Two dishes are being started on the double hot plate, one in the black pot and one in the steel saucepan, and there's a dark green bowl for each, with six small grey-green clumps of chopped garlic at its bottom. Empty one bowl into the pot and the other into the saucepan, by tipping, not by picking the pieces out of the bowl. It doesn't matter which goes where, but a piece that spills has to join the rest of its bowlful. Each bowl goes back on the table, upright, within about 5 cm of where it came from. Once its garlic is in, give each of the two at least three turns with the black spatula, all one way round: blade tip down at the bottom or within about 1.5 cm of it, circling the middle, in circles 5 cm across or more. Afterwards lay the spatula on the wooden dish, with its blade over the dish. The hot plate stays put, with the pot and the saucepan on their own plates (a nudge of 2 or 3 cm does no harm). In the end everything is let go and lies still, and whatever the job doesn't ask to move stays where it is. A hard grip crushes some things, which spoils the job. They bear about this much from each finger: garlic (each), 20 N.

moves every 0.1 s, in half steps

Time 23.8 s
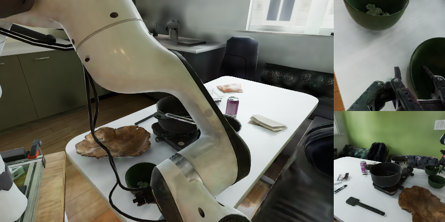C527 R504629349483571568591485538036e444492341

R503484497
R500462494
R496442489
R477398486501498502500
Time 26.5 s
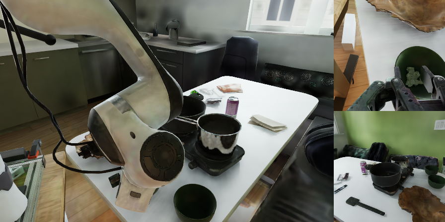C527 R469608364471570565584486553036e415469344

R479554532
R470584545
R468608546
R470620539
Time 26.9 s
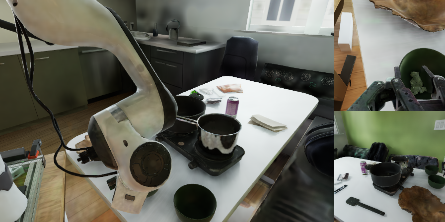C527 R465617370472570566584485552036e419471346

R483604524
R492584513
R504556505
R513536502
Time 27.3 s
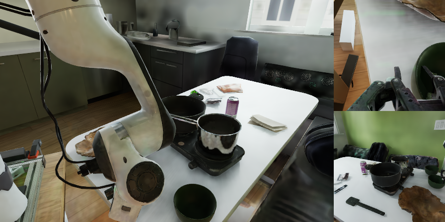C527 R462629372471570565584486553036e428477349

R518518503
R516506503
R514502504500498500464
R512502505500498500464
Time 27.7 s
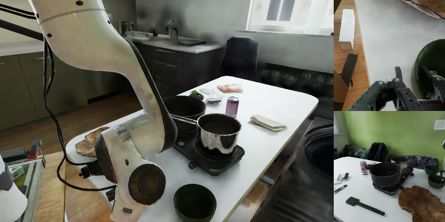C527 R462630372471570565584486553029e429478349

R510502505500498500467
R509502503500498500476
R508504504500498500485
R507504502501498502490
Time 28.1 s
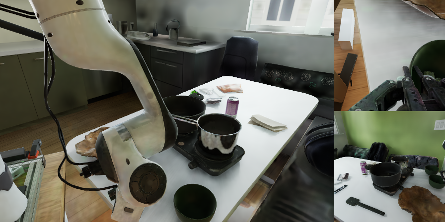C527 R463629372471570565584485553011e428477349

R505504503501498502490
R505504503501498502490
R505504503
R505504503
R505504503
R505504503
R507492502
R507478502
R508456506498500501490
R509434510
R521392527496500499490
R529356543494500495490
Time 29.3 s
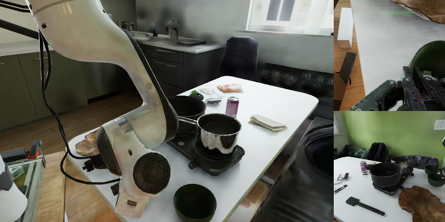C527 R467624373472572564584485553010e424474349

R543330575491500492490
R552314597488500489490
R559320618485500486490
R568334627480502483490
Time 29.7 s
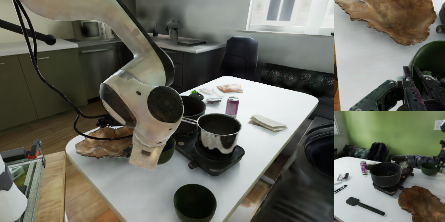C527 R476601387477577560582483554010e407466349

R580360634477502482490
R592380637476502483491
R601406644474502485490
R609426650472504486490
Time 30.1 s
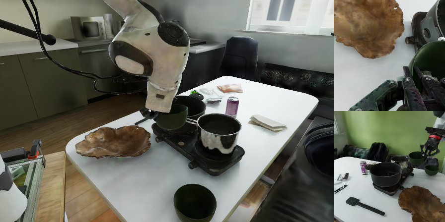C527 R488583409486585550581481555010e400464352

R614454659471502488490
R621480667470502491490
R616504658471502495491
R612522647473502496491
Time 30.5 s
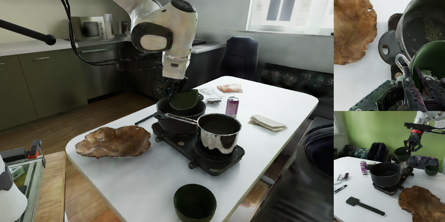C527 R500578432491592538580484558010e408468360

R594526611479502498491
R578520580485502499491
R554510546489502499491
R536498522494502500491
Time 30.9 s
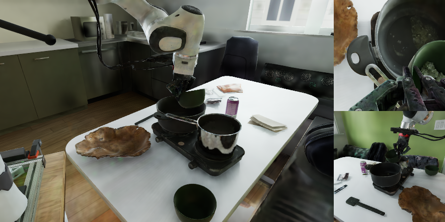C527 R509583444493594532580486559010e418475368

R524488509
R516484503
R511484501
R511486501
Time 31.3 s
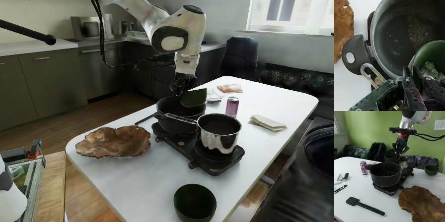C527 R511582444493595532580486559010e419475369

R508490499
R506494500
R504500499
hold
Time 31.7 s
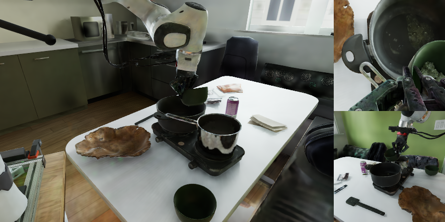C527 R512581444493595530580487558010e419476369

hold
hold
hold
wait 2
R498500501494498495491
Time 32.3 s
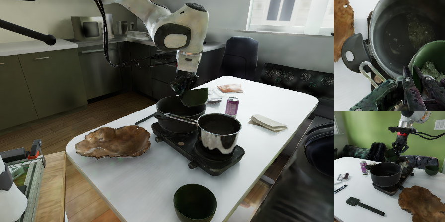C527 R512582444493595530580488559010e419476370

R498500501489498493491
R495504504473498481491
R494506508462500472491
R491508518445500459491
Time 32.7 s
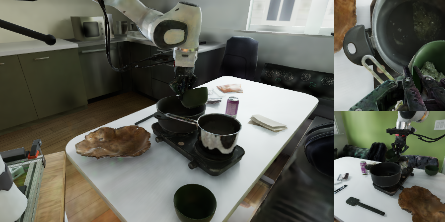C527 R512583443500599514578491561010e418476372

R489508525436498451491
R487510531430498447491
R486514534428498445491
R490514535424498447493
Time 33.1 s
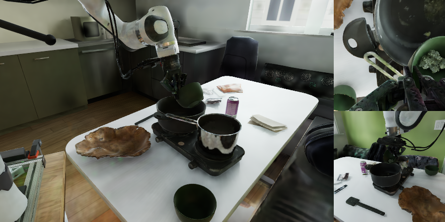C527 R508584446527594477576495565008e412478382

R494512535422498447493
R496506541422498447493
R498500545422498447493
R498500545428498452493
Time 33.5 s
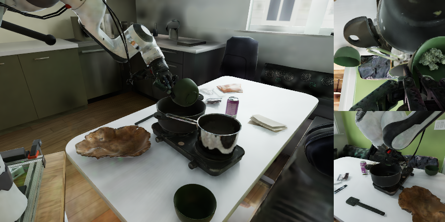C527 R505583450549567444575501566008e408489398

R498502545434498456493
R501506537447498466493
R505506530455498472493
R507506523465498482493
